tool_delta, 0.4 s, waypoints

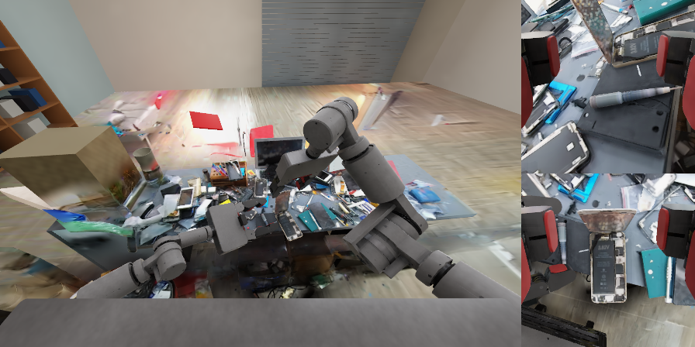R 113 563 541, -13 92 37, 94 0 34, 106. L 32 705 510, 74 40 54, 37 43 -82, 106. Base. Camera 788, 0 66 75, 100 0 0

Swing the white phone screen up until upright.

R500502496499499500500 L498500496500500500500 B500500500
